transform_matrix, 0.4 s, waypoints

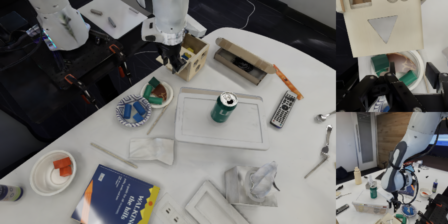R 378 185 170, -7 9 -99, 99 -10 -8, 49. Camera 693 -178 728, -30 34 -89, 74 68 1
matrix: 0.105 0.992 -0.069 0.378 0.991 -0.099 0.089 0.185 0.081 -0.078 -0.994 0.170; gripper: 0.049

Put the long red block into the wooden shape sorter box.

matrix: 0.233 0.970 -0.064 0.399 0.950 -0.213 0.228 0.011 0.207 -0.114 -0.972 0.155
